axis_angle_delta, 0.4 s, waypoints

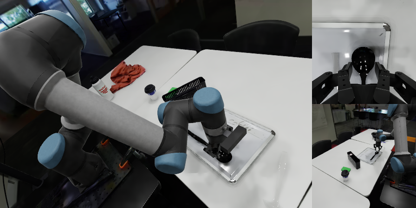R 431 -407 76, -1 1 -100, -99 12 1, 45. Camera 196 -630 677, 31 72 -62, 66 -63 -40

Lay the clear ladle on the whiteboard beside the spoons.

position: 1.8 -6.4 0.7; rotation: -0.01 -0.03 -1.00 22.9
